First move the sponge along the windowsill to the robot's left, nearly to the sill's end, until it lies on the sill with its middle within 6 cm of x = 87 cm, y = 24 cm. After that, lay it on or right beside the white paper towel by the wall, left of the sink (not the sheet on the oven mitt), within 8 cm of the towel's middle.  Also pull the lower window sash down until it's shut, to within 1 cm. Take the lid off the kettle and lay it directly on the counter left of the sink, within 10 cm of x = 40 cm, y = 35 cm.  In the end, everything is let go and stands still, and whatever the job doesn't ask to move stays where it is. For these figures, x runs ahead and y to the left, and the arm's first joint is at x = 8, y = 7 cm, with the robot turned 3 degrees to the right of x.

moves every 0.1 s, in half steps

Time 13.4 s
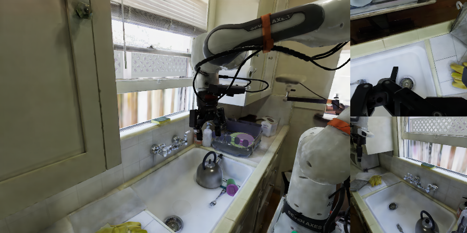C517 R532564387510596475418494443088e629482345

R490500529506508501500
R483502558510518501500
R485502559510518499500
R481504574512522497500
R475502586514526498500
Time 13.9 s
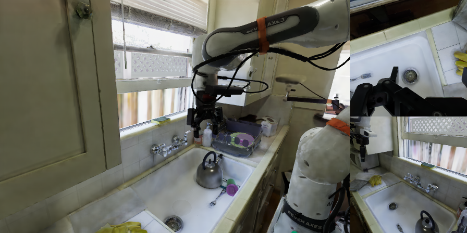C517 R530565395506598480414495450088e627482345

R470498597516530498500
R474496577512524497500
R474496579512524497500
R471498587514526498500
R468498599518530498500
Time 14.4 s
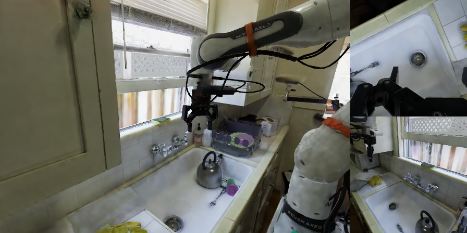C517 R526565409502599487407498463088e621480348

R472498577514524498500
R472498579513524495500
R470498585515526496500
R466498599517530496500
R472498579512524497500
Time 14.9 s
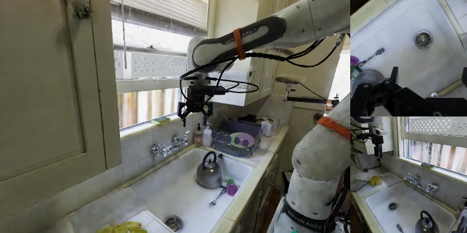C517 R522566423501600496403500477088e615478352

R470500581512524497500
R469500587514526498500
R466498597518530498500
R472498577514524498500
R470500579512524497500
